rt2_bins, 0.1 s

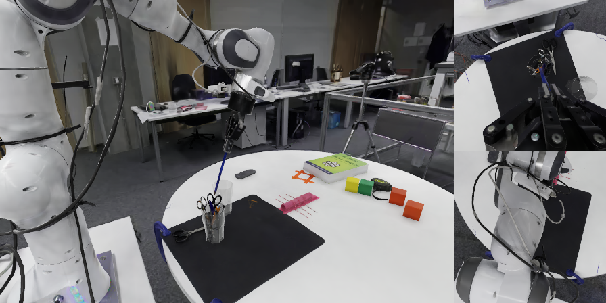R 457 54 308, -39 -3 -92, 21 97 -12, 7. Camera 132 -586 579, 42 83 -37, 89 -46 -3

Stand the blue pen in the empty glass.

0 128 129 130 128 127 127 255
